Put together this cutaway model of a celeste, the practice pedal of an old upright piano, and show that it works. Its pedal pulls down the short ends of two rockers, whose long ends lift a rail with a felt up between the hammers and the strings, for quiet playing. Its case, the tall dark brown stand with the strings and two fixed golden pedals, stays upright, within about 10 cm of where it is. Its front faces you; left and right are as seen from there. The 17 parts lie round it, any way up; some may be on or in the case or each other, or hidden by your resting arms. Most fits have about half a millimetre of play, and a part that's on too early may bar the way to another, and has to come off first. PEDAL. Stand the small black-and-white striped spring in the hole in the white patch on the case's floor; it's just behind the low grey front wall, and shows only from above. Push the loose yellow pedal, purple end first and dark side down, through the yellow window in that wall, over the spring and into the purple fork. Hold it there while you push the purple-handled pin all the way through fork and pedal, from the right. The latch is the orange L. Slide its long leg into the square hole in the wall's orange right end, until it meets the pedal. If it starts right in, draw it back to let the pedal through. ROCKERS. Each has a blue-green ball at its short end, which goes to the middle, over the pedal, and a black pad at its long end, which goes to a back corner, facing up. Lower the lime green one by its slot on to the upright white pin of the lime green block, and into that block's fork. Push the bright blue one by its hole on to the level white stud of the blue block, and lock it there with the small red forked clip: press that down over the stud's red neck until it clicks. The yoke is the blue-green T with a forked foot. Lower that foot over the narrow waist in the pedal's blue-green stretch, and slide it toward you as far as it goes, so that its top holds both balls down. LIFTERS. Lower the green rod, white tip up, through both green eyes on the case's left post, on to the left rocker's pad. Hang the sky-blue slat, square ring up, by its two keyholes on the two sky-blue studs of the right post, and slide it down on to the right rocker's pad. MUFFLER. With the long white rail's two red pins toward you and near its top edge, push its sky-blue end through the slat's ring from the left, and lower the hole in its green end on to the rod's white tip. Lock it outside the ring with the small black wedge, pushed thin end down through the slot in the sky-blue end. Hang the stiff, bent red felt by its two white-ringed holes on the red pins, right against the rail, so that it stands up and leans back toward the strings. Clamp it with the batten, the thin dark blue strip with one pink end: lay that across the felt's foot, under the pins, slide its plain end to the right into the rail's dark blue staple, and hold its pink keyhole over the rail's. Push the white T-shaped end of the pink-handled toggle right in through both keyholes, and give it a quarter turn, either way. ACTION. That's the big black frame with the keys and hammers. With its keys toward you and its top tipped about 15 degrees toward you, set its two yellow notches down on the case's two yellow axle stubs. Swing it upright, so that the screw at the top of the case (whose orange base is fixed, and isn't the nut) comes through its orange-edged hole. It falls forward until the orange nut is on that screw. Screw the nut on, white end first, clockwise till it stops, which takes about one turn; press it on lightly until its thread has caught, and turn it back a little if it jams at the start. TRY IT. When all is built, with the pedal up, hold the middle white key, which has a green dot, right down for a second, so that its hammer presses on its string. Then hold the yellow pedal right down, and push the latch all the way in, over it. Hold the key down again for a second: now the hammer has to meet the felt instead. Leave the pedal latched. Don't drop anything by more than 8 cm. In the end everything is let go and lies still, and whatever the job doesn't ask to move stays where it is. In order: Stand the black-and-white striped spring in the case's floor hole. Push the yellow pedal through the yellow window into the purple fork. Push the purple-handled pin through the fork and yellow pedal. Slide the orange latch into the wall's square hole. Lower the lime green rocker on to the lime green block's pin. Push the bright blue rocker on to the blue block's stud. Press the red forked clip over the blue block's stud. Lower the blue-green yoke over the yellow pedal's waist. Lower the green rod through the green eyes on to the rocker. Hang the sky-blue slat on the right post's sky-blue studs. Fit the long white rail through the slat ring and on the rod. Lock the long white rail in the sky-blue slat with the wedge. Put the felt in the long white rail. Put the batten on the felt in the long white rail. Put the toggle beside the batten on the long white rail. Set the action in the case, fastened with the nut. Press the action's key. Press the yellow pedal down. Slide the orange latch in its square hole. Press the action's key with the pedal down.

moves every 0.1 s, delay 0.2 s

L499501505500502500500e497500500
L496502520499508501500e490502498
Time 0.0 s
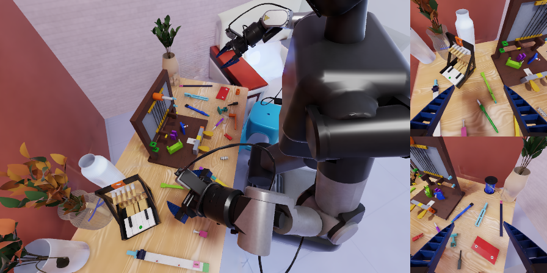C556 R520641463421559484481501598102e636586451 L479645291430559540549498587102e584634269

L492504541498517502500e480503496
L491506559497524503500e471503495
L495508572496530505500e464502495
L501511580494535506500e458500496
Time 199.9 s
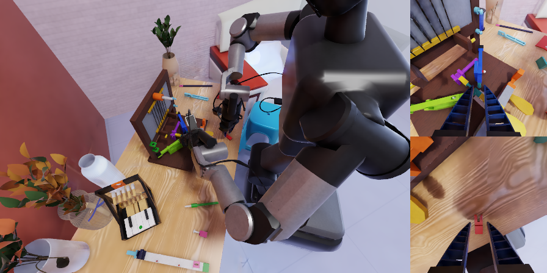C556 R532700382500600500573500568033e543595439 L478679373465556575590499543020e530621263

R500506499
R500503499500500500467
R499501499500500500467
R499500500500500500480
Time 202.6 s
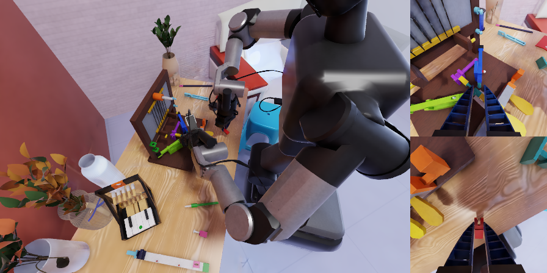C556 R527693385502600505574496567017e541591439 L478679373465556575590499543020e530621263

R459440503501501497490e487468492
R465436495498500496490e489468491
R473437490496499496490e491470491
R481443487494498496490e493474492
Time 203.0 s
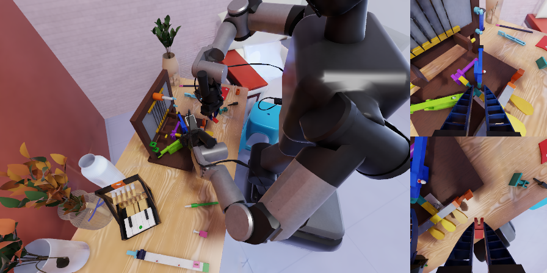C556 R510670389509599509574488566017e535578436 L478679373465556575590499543020e530621263

R488454487494498497490e496480494
R492471493497499499490e498487496
R496488498e499495498
R499498501
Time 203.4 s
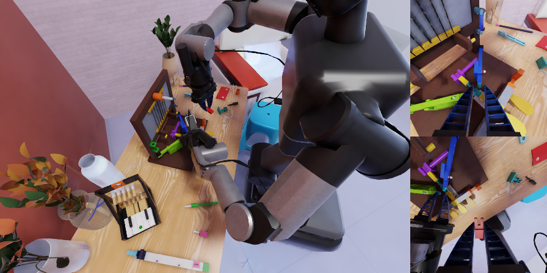C556 R504651384514599502571488569017e533569434 L478679373465556575590499543020e530621263

hold
hold
hold
L502495500501500497513
L504489499503499493513
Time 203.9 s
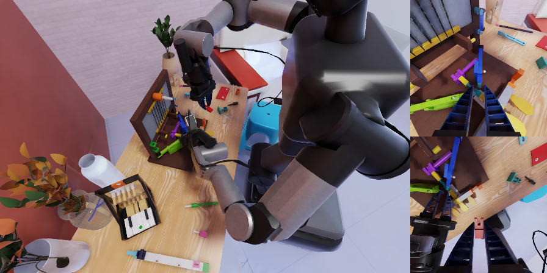C556 R503648383514599501571489570017e533567433 L478679373465556575590499543020e530620263

L504485500505499491508
L503487500504500493500
L503487499504500493500
L505486499505500491500
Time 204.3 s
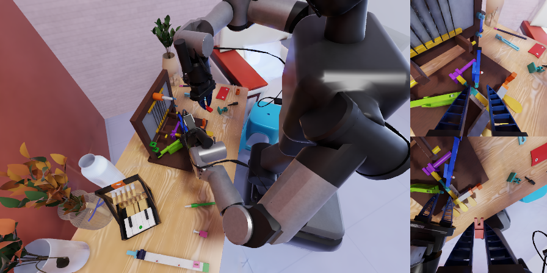C556 R503648383514599501571489570017e533567433 L480675372469555577589488544032e528617261

L505486499505499490500
L503489500504500494500
L504489500504500493500
L505488498505499490500
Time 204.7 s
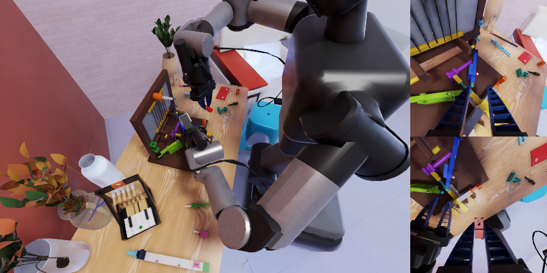C556 R503648383514599501571489570017e533567433 L482670371476553581586473544033e524611258

L505487498506499490500
L506488498506499489500
L507488497506499487500
L504490497505500490500
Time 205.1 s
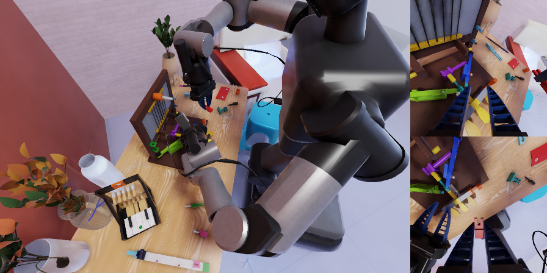C556 R503648383514599501571489570017e533567433 L484665371482550585580457542033e521605255

L504491496506499488500
L506490496508497485500
L504494498505498490500
L505494498505498490500
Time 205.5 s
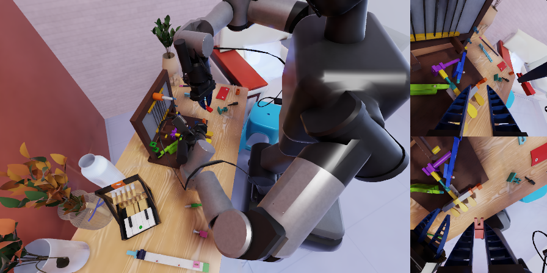C556 R503648383514599501571489570017e533567433 L487660369490545589570440538033e522604253

L508490498507498487500
L506494498506499490500
L505494499506499491500
L508491499507498488500
